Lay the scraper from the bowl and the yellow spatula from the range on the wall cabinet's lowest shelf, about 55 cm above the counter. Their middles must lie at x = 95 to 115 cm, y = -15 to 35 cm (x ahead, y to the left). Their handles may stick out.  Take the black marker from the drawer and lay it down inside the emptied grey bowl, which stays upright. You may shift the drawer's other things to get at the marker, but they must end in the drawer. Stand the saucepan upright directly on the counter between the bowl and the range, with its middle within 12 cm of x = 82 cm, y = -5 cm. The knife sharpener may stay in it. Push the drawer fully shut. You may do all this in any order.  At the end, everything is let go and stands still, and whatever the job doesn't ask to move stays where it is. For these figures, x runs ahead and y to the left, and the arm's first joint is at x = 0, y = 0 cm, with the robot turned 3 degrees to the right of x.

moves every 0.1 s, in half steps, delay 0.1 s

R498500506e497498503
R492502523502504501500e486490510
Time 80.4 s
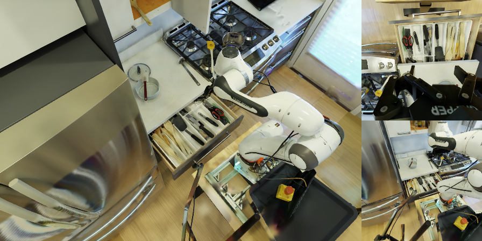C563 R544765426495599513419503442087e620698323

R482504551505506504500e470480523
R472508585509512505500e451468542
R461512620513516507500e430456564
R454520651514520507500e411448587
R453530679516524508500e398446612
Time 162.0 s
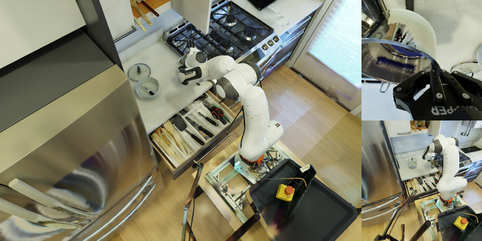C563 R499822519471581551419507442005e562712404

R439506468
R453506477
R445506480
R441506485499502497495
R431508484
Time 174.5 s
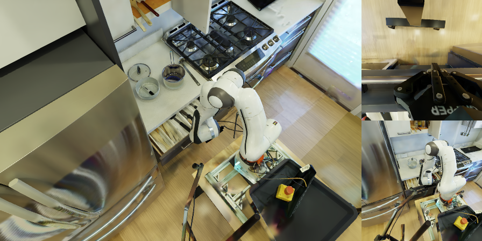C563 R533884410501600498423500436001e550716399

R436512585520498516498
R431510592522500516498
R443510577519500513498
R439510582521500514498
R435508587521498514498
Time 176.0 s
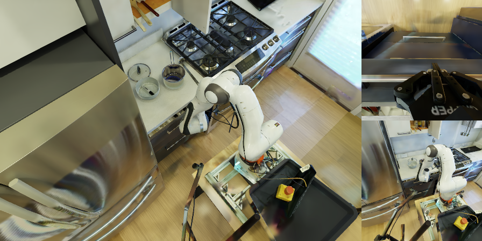C563 R506885442481596521424499434001e549728409

R455502560517504511498
R459502555516504510498
R465502551516504510498
R469502546514502509498
R470500542512502508498
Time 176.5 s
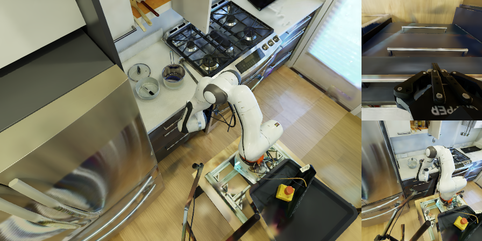C563 R501885448477594526424499435001e548731411

R473500541512504508498e488522504
R473500539512504508498e487522502
R473500539513504507498
R476500538513504507498
R480500533511502506498
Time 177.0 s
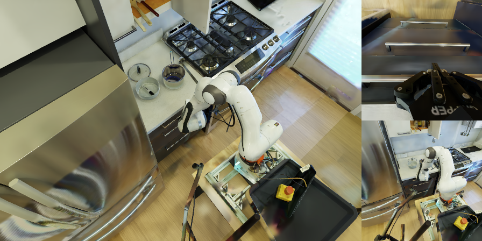C563 R498885451475593528424499435001e547732411

R481500529511502506498
R484500526509502505498
R487500523509504505498
R487500523509504505498
R488500521509504505498
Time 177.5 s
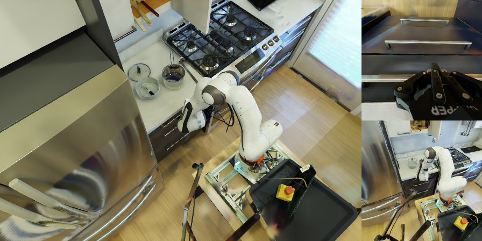C563 R497885452474592529424499435001e547733411

R488500521507502505498
R489500517506502502498
R493498513
R494496511
R495494509
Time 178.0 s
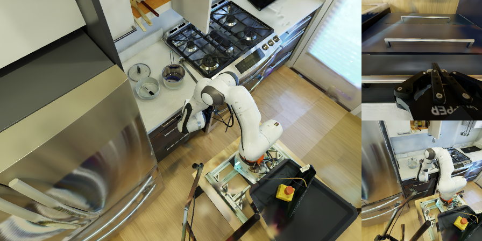C563 R497886454473591531424500435001e546735412

R495492509
R495492509
R495492509
R495492509
R495492509
R495492509
R495492509
R514488486
R532484465
R554458439500500500515
R571436413496500499515
R579406403491498495535
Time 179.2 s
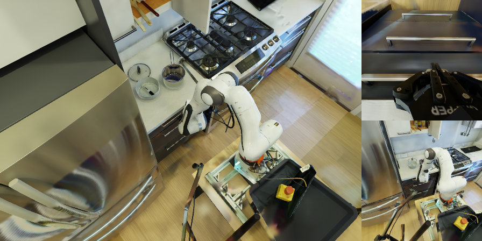C563 R499883452472589536423501436015e547732410

R579378403487498493525
R568396422488498492540
R571388421486498491539e560358409
R576388417483498488530
R578388413483498488536
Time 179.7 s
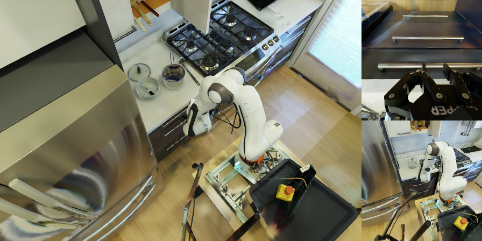C563 R504865445471589535423500437052e554717402

R578390413484498486527
R571422426486498486518
R565454436487498489508
R557484446489498490500
R555502454489500490500
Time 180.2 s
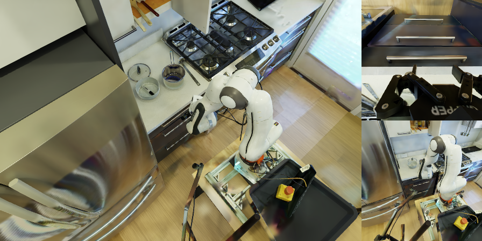C563 R508850439472590533423500436080e562702390

R547510457487500489500
R542510460489498490500
R535504468490500492500
R525498477494500494500
R515496486
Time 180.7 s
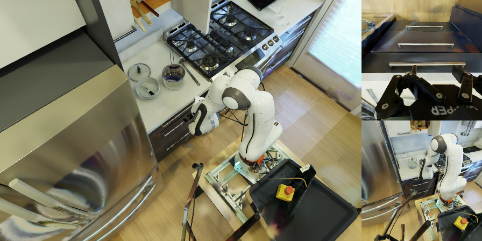C563 R513852435476593529423500436080e564700388

R504496495
hold
R497504503
R499506504
R499506504
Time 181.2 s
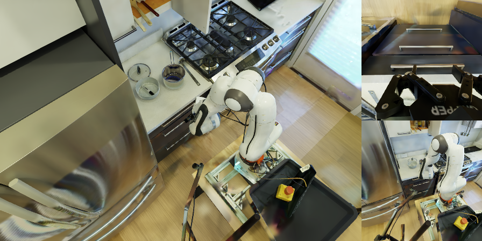C563 R514851433477593528423500436080e565699385

R499506504
R497506503
R497506503
R497506503
R497506503
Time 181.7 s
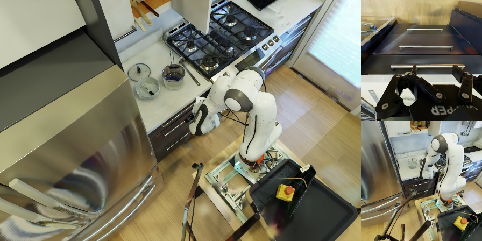C563 R514851433477593528423500436080e565699385

R497504503
R496504505
R496502505
R497500503
hold
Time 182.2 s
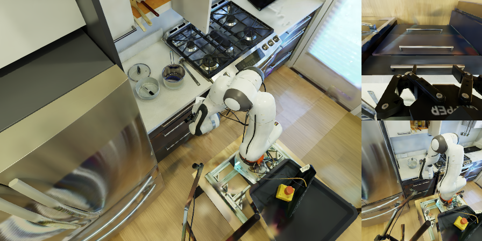C563 R514851434477593528423500436080e564699386

hold
hold
hold
hold
hold
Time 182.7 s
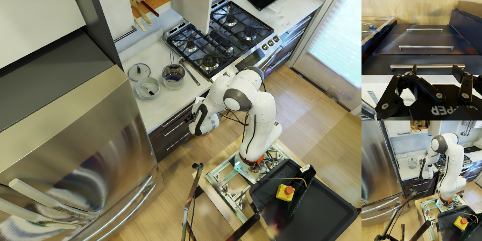C563 R514851434477593528423500436080e564699386

done
